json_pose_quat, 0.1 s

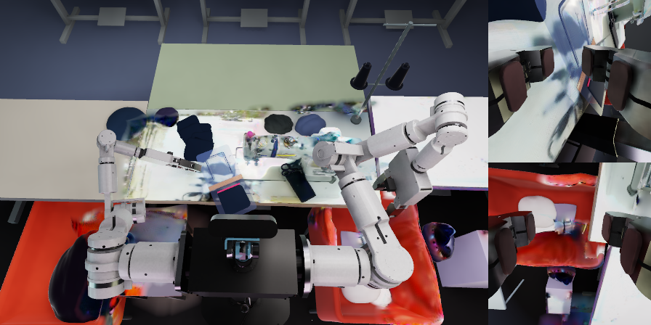R 258 -518 331, -3 -1 -100, 100 2 -3, 101. L 522 254 49, 0 -84 -54, -34 -50 80, 49. Camera -129 -10 1393, 46 2 -89, 2 -100 -1
{"right": {"position": [0.258, -0.518, 0.331], "rotation": [0.006, -0.699, -0.715, 0.015], "gripper": 0.101}, "left": {"position": [0.522, 0.254, 0.049], "rotation": [0.475, 0.864, -0.151, 0.080], "gripper": 0.049}}

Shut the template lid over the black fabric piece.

{"right": {"rotation": [0.006, -0.698, -0.715, 0.015]}, "left": {"position": [0.523, 0.254, 0.047], "rotation": [0.477, 0.863, -0.149, 0.077], "gripper": 0.048}}
